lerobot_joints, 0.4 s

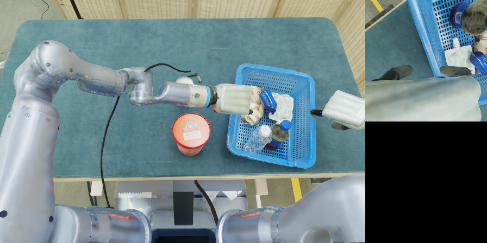R joints 11 -63 26 -47 -154 79 17, 320 -428 152, 13 -1 -99, 50 86 6, 47, tips -2 94 121, -14 134 143, -21 84 90, -36 87 74, -51 84 64. L joints -89 -90 -12 -75 107 30 10, 354 -149 152, 9 -10 -99, -12 -99 9, 46, tips 11 90 123, 30 130 147, 29 83 90, 42 89 75, 56 85 62. Camera -17 8 841, 43 -1 -90, 0 -100 1
{"right_j1.pos": 11.2, "right_j2.pos": -62.7, "right_j3.pos": 25.7, "right_j4.pos": -47.1, "right_j5.pos": -153.7, "right_j6.pos": 79.2, "right_j7.pos": 16.9, "right_grip.pos": 45, "right_thumb_x.pos": -2.3, "right_thumb_y.pos": 94.4, "right_thumb_z.pos": 121.5, "right_index_x.pos": -14.4, "right_index_y.pos": 134.0, "right_index_z.pos": 143.2, "right_middle_x.pos": -21.4, "right_middle_y.pos": 84.1, "right_middle_z.pos": 90.5, "right_ring_x.pos": -35.6, "right_ring_y.pos": 86.7, "right_ring_z.pos": 74.0, "right_little_x.pos": -51.4, "right_little_y.pos": 83.6, "right_little_z.pos": 63.7, "left_j1.pos": -88.5, "left_j2.pos": -89.8, "left_j3.pos": -11.7, "left_j4.pos": -74.6, "left_j5.pos": 106.6, "left_j6.pos": 29.5, "left_j7.pos": 10.1, "left_grip.pos": 46, "left_thumb_x.pos": 10.6, "left_thumb_y.pos": 90.3, "left_thumb_z.pos": 123.5, "left_index_x.pos": 29.7, "left_index_y.pos": 129.6, "left_index_z.pos": 147.1, "left_middle_x.pos": 28.7, "left_middle_y.pos": 82.7, "left_middle_z.pos": 90.1, "left_ring_x.pos": 42.3, "left_ring_y.pos": 88.6, "left_ring_z.pos": 75.1, "left_little_x.pos": 56.3, "left_little_y.pos": 84.6, "left_little_z.pos": 61.8}

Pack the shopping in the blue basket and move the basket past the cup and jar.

{"right_j1.pos": 11.2, "right_j2.pos": -59.3, "right_j3.pos": 26.1, "right_j4.pos": -41.1, "right_j5.pos": -153.3, "right_j6.pos": 86.8, "right_j7.pos": 21.8, "right_grip.pos": 52, "right_thumb_x.pos": -2.3, "right_thumb_y.pos": 94.6, "right_thumb_z.pos": 121.2, "right_index_x.pos": -14.4, "right_index_y.pos": 133.6, "right_index_z.pos": 143.2, "right_middle_x.pos": -21.4, "right_middle_y.pos": 84.1, "right_middle_z.pos": 90.5, "right_ring_x.pos": -35.6, "right_ring_y.pos": 86.7, "right_ring_z.pos": 74.0, "right_little_x.pos": -51.4, "right_little_y.pos": 83.6, "right_little_z.pos": 63.7, "left_j1.pos": -88.7, "left_j2.pos": -80.0, "left_j3.pos": -10.6, "left_j4.pos": -81.7, "left_j5.pos": 107.8, "left_j6.pos": 30.8, "left_j7.pos": 6.1, "left_grip.pos": 53, "left_thumb_x.pos": 10.6, "left_thumb_y.pos": 90.4, "left_thumb_z.pos": 123.3, "left_index_x.pos": 29.7, "left_index_y.pos": 129.3, "left_index_z.pos": 147.1, "left_middle_x.pos": 28.7, "left_middle_y.pos": 82.7, "left_middle_z.pos": 90.1, "left_ring_x.pos": 42.4, "left_ring_y.pos": 88.6, "left_ring_z.pos": 75.1, "left_little_x.pos": 56.3, "left_little_y.pos": 84.6, "left_little_z.pos": 61.8}
